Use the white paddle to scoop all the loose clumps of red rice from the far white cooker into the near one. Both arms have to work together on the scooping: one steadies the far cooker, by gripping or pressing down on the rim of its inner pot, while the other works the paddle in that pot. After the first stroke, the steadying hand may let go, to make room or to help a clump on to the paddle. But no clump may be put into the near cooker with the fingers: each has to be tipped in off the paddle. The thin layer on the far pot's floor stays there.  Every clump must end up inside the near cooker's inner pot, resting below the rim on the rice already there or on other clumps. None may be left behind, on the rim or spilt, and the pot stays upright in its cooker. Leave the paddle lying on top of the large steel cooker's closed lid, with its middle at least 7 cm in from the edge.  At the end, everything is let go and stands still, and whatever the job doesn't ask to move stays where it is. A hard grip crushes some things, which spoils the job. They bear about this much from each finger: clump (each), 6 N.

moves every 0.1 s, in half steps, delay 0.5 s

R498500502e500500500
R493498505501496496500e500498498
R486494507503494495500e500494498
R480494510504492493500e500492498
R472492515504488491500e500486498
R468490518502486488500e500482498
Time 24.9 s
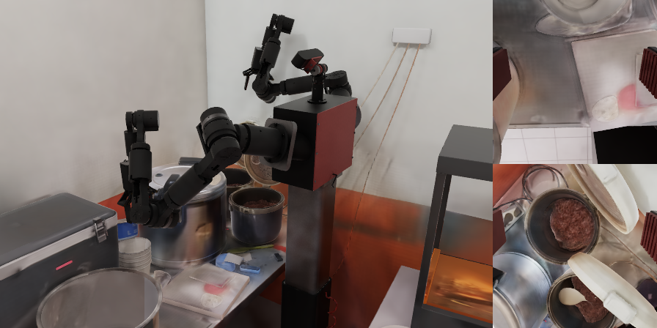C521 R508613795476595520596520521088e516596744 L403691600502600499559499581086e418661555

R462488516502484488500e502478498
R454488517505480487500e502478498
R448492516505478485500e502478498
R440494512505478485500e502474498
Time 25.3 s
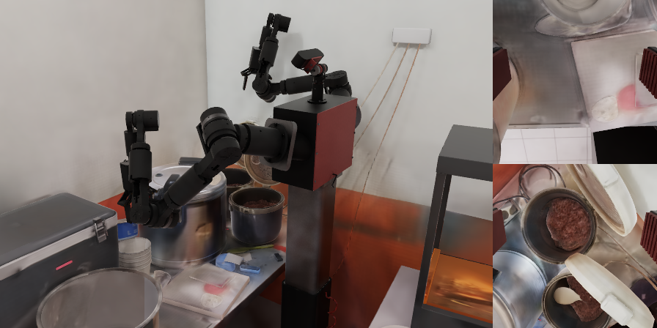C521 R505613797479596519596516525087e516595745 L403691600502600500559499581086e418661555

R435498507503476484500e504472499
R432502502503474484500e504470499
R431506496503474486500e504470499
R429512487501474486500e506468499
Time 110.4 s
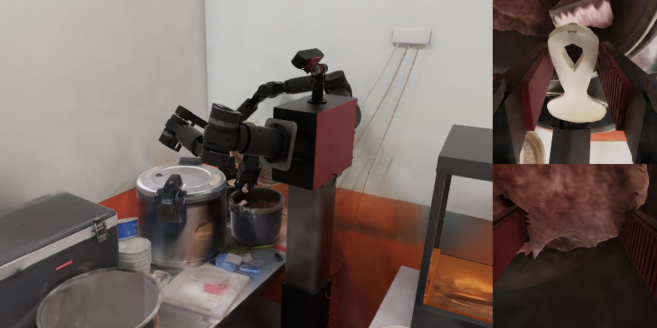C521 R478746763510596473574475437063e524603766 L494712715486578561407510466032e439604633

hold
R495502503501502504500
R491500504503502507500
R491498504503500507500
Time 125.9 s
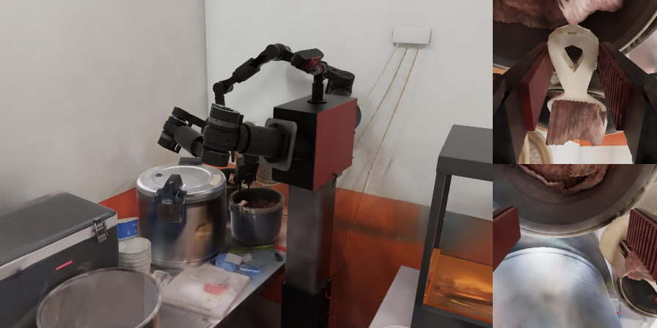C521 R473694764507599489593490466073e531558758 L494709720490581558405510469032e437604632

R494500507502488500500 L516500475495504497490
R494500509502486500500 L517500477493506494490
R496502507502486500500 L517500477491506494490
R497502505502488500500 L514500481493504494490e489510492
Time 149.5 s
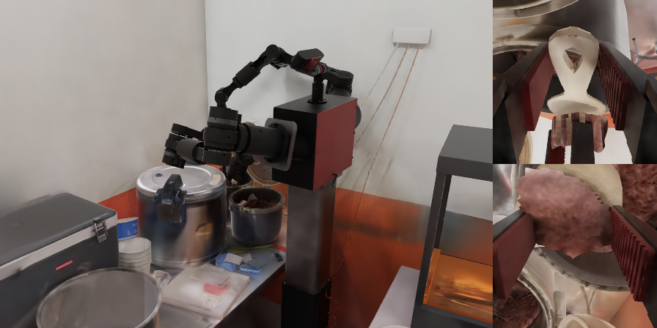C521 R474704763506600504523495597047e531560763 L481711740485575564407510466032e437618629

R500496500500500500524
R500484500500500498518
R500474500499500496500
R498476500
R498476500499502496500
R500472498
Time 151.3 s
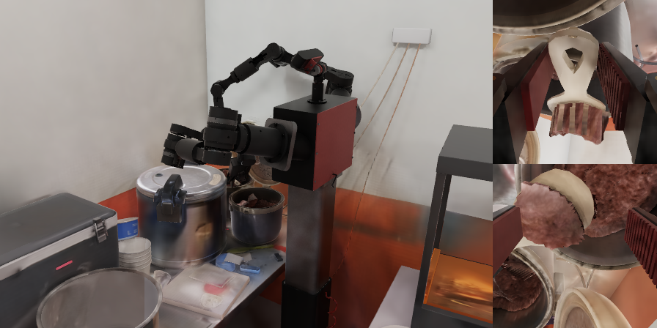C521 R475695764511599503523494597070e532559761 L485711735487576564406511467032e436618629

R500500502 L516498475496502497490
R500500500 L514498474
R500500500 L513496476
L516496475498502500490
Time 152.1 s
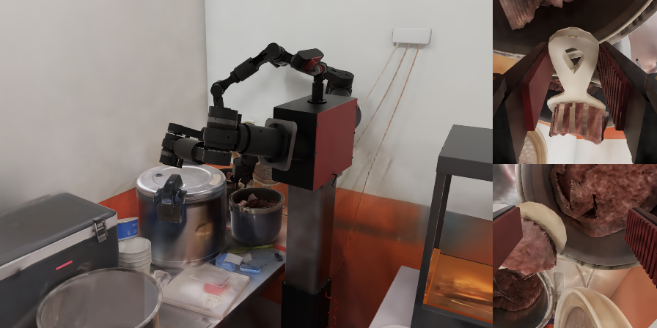C521 R475695764511599503523494597070e532559761 L490710726489578561406512468032e434617628

R502500502 L516498475
R502500502500504500500 L516496475498502500490
R502500502 L516496475498504498490
R502500502500506500500 L515496477496502497490
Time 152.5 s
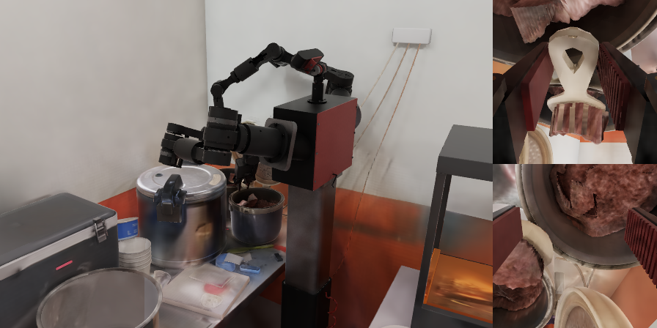C521 R475695764511599503523494597070e532559761 L494709720491580560405512470032e433617628

R504502503500506500500 L517500479495502497490
R504500503500506500500 L521500480495504497490e502512498
R504500503500508500500 L523500480495504497490e502512498
R502500502500506500500 L525502481495504497490
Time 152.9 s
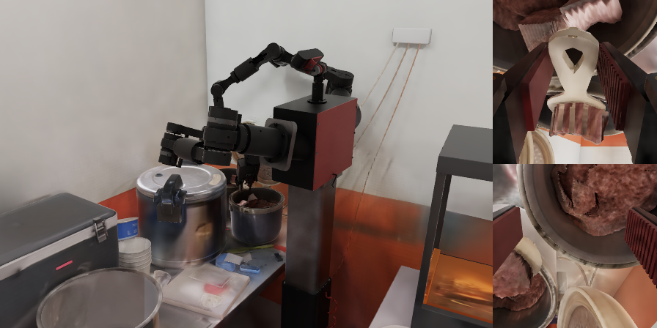C521 R475695763511599502525495597070e532559761 L497708715492581558405512470032e433616627

R503502505500506500500 L524502483495504497490
R504502503500506500500 L524502483495504497490
L519502486495504497490
R502500502500506500500 L521502488495504497490
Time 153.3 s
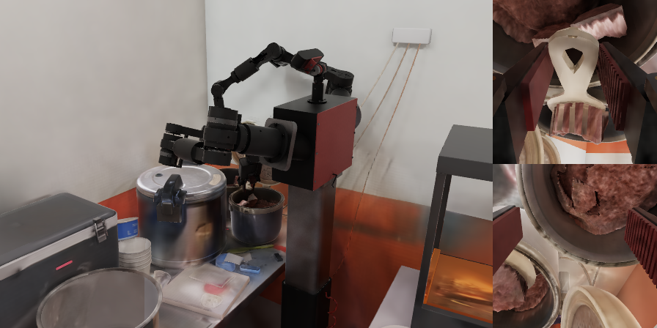C521 R475695764511599502528495596070e532559762 L500708711495583556405513472032e432617627

R503502505500508500500 L525502489493506494490
R503502505500508500500 L529504490493506494490
R504502503500508500500 L526504491493504494490e506510501
R504502503500506500500 L527504489491506494490e508510502
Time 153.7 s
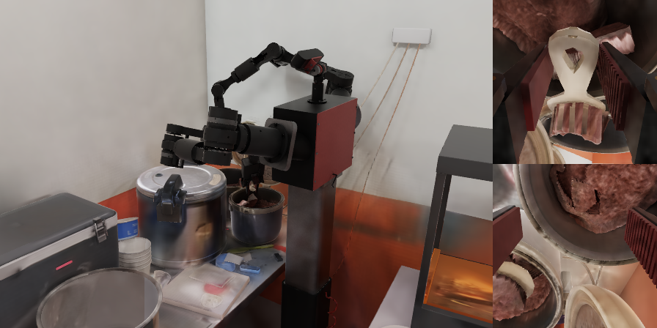C521 R476695764512599501531495595070e532558762 L504708707498585553404514474032e433617627

R504502503500506500500 L527506489491506494490
R502502502500508500500 L527506489493506494490
R503506505498510500500 L527506487491506494490
R505510507498512500500 L525508487487506493490
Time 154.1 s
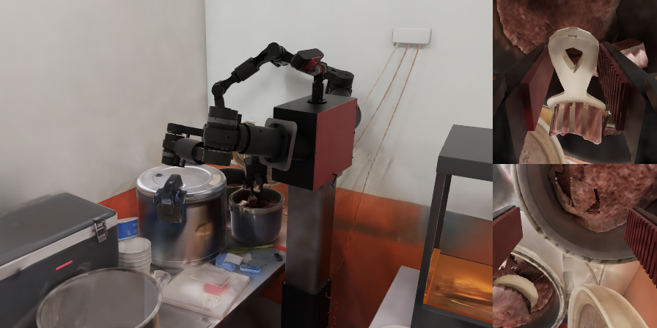C521 R476695764512599501535495593070e532558762 L510709705503587548404516477032e434617628

R505512507500514500500 L525508487488508491490
R505512507500514500500 L524508485488508491490
R505510505500510500500 L517508489489504492490
R505518507500512498500 L510508490488504491490
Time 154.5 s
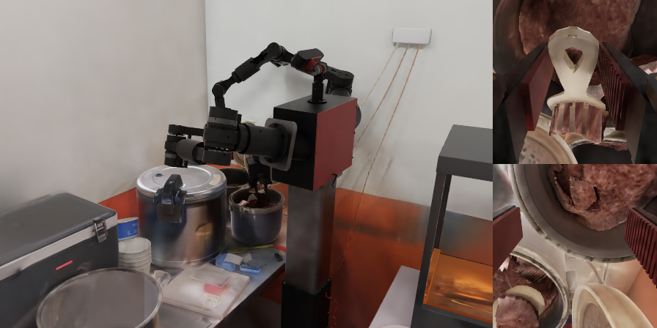C521 R476695765512599500539495592070e532559763 L515710703509590543404518481032e435618628

R504524509498518498500 L506510489484506490490
R506528511498520500500 L506510491482504488490
R506522509500516500500 L504508493486502491490
R506522509500516500500 L500502498486500491490
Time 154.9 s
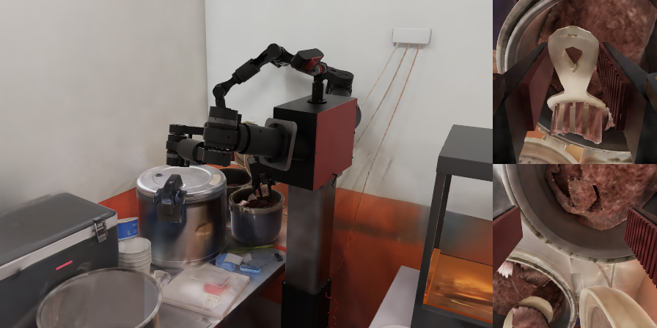C521 R477697766511599499546496588070e532560764 L520712700516593534404522485032e436618629

R506526509500518500500 L500496502483502492490
R506528511500520498500 L499494506481500492490
R506526509498518498500 L501494504483500492490
R506526509498516500500 L501496504485498493490
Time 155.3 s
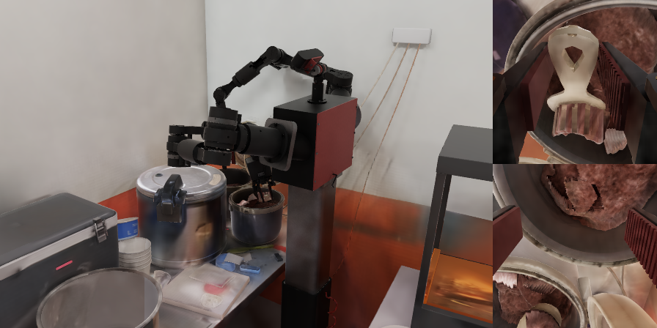C521 R478702768512599497556496583070e532563765 L522714698524594523405527487032e436618629

R506526509500518500500 L501496504485498493490
R506528509500520500500 L499496504487500493490
R506524509500518500500 L499496504489500496490
R507526508498518498500 L500494500492498498490
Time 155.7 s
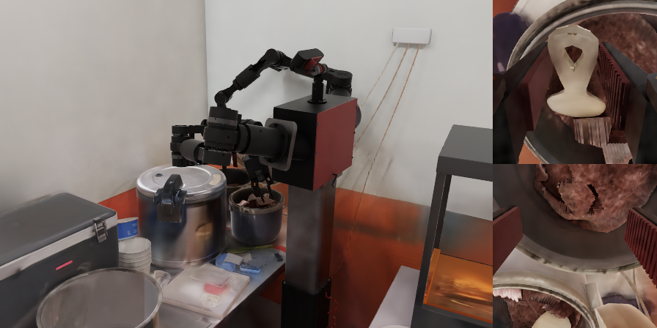C521 R479707769512599495566496575070e531566767 L522714698529595511406531485032e439619630

R505528505498520498500 L501492496
R505528505500520500500 L499492496
R505522503500516500500 L499494496
R504520499498514500500 L500488492
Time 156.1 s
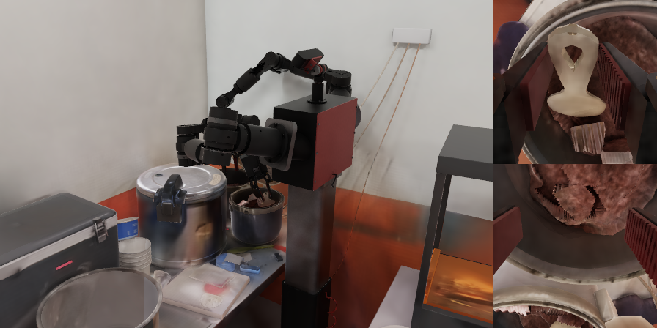C521 R480713771511599493575496566070e530569768 L521713699534594501408534482032e443619632

R504520499500514500500 L498484489
R504518499500514500500 L498486491e488480499
R502516498500512498500 L498488491e488480499
R502516498500510498500 L495488493
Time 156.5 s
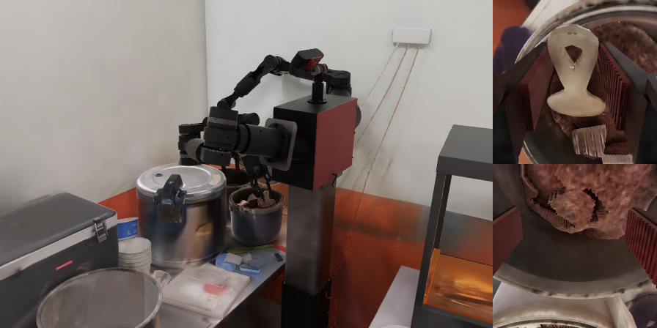C521 R480717772511599491582496557070e530572770 L522712698534594500408534481032e444618633

R502514498500510500500 L497488493
R502510498498508500500 L499492494
R504508499498506500500 L499492494
R502508500500508500500 L499492496
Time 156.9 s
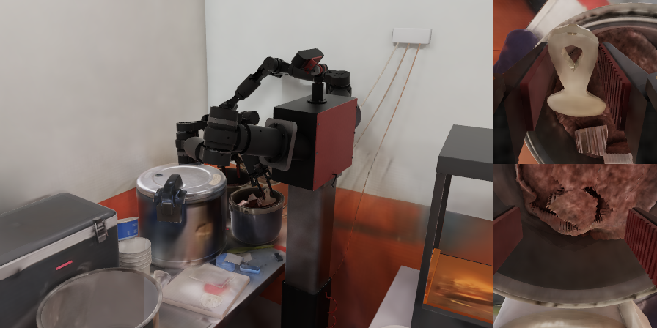C521 R481721772510599490587496549070e529574770 L522709696535594500408534481032e442616633

R500508500500508500500 L499492496
R502508498500508500500 L499494496
R502508498500506500500 L499494496
R500506498500506500500 L499494496
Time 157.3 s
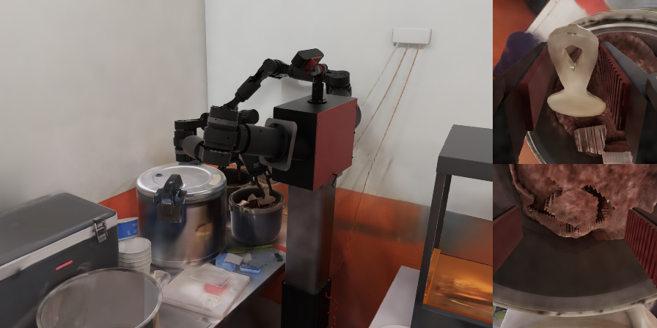C521 R482724771510599489589496545070e529576770 L522707695534594500408534481032e440614632

R502506500500506500500 L499494496
R502506500 L499496496
R502506500500504498500 L499496496
R500504500500506498500 L498496498
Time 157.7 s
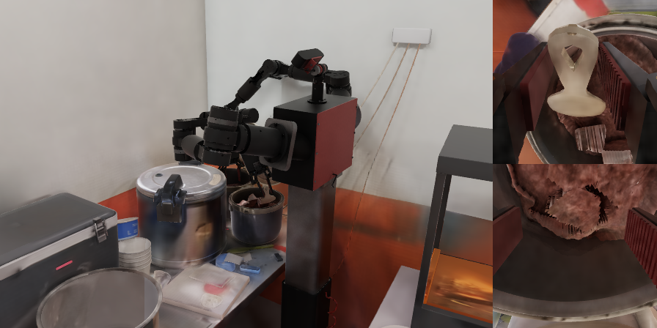C521 R481725771509599489591496541070e529577771 L522705694534594500408534481032e439614632

R500504500 L498496498
R502506500500504500500 L499496496
R502506500500506500500 L501496496
R500504500 L500496498e498488502
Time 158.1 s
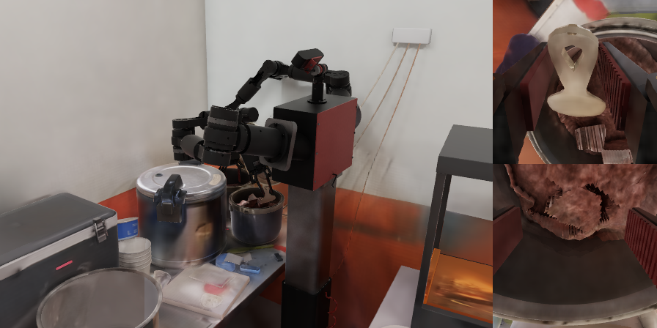C521 R482726771509599488592496538070e529578771 L521704693534594500408534481032e439613632

R500504500500504500500 L498496498e496486501
R502504500 L496496497
R502506500500506500500 L498496498
R502504500
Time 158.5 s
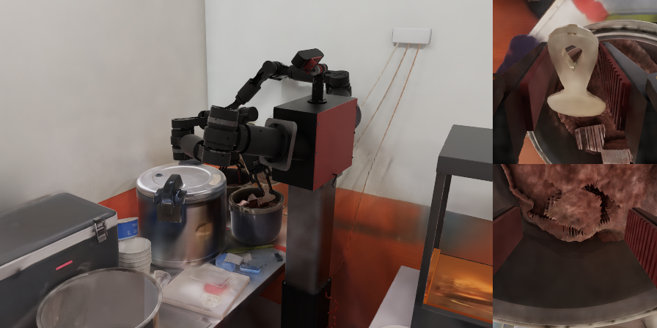C521 R482727771509599488593496536070e529578771 L521703693534594500408534481032e438613632

hold
hold
hold
hold
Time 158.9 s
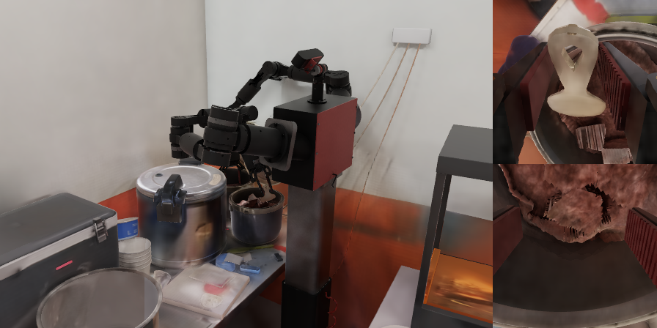C521 R482728770509599488594496534070e529579771 L521702692535594500408534481032e437611631

R503512496500502500492 L501502506509498504490
R504522491500500500492 L499504514518496510490
R506522489500500500493 L499504514520498510490
R506522489 L499504516522498511490
R506526489 L498506518524498513490
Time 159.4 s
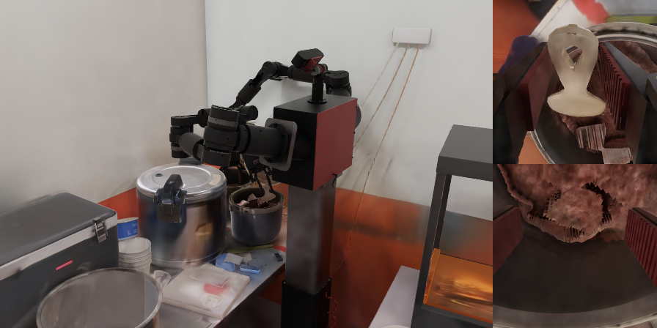C521 R482729770509599488594496533070e528579771 L521702692535594500408534481032e437611631

R506522491 L499504514520500512490
R504522493 L501506516522498513490
R504526493 L499506522527496516490
R504522493 L492508519525496516490
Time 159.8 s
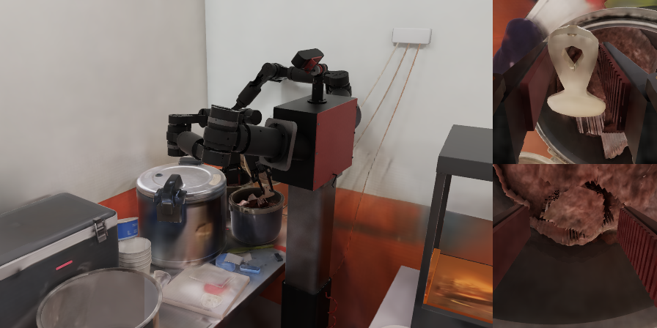C521 R483732769508599488595496532061e528581771 L522703695529595512407531481032e435609631

R503516495 L482508517518496512490e500518498
R502514498 L478510516516496510490e497524495
R500512498 L481510512513494507490
R500510498 L481508512509496506490
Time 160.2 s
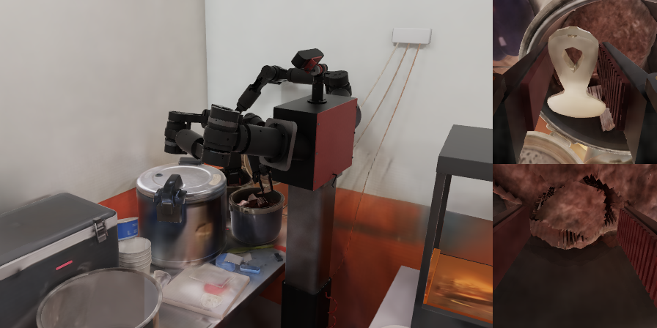C521 R484737768509599488595496532061e527584770 L521704699519594528405525482032e435607631

R500508498 L477508513509496506490
R500506500 L475510513509494506490
R500508500 L475510511509494506490
R500508500 L475508513509494504490
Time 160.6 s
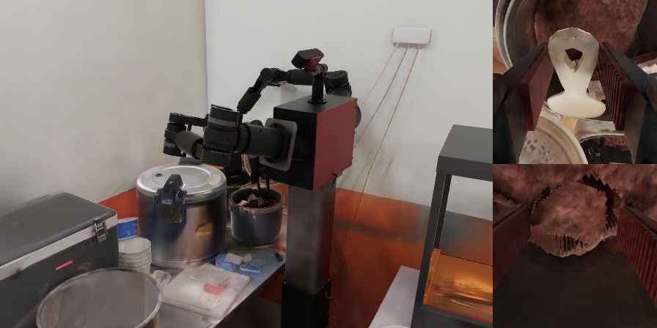C521 R485741767509599488595495532061e526586770 L517705703510590542404520480032e435608631

R500508498 L475508511509496504490
R500506500 L475508511509496506490
R500506500 L475508511509494506490
R500506500 L475508513509494506490e498528491
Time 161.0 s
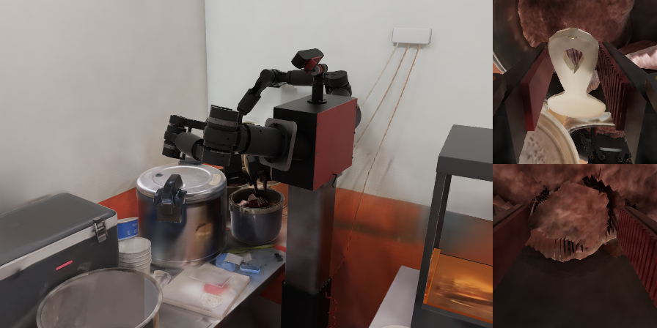C521 R485742767509599488595495532061e526588770 L513707706505588548404517478032e435610630

R500506498 L477510512507494504490e498530491
R500506498 L480510510505494503490
R500506500 L482508508507496504490
R500506500 L484504507505496503490
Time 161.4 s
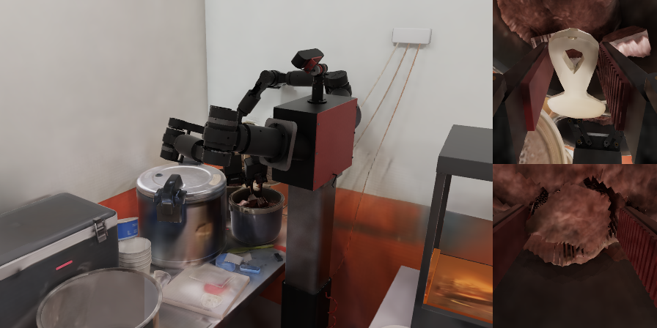C521 R485744767509599488595495532061e526589770 L507708709499584555405516474032e434614629

R500506500 L484506507505496503490
R500504498 L486504507505496503490
R498504500 L487506505504498503490
L489504506504498503490
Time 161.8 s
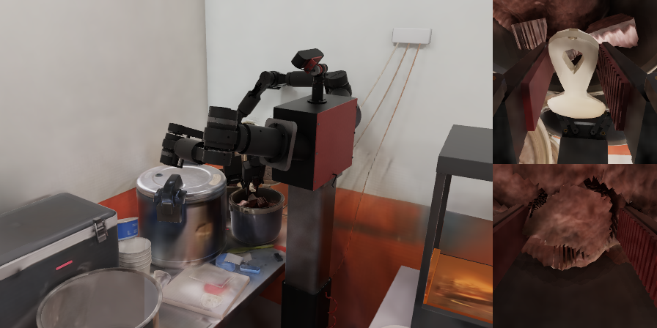C521 R485745767509599488595495532061e526590770 L503710711495581559405514472032e434617628

R500502498 L489504506504498503490e499518494
R500502498 L491504506504498503490e499520494
R500504500 L491506502504496501490
L493502503
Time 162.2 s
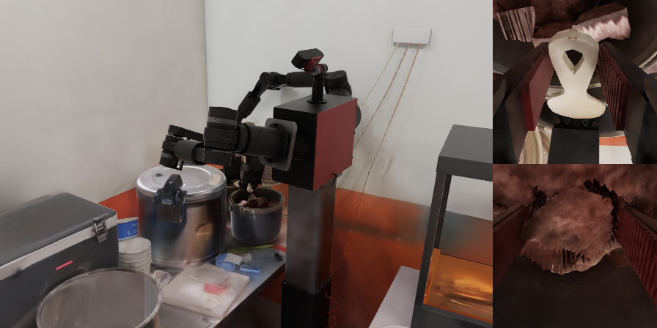C521 R485746767509599488595495532061e526591770 L500710712492578561406514470032e434619627

L493502503
R500502500 L493502505502498502490
L495502503
L495502503
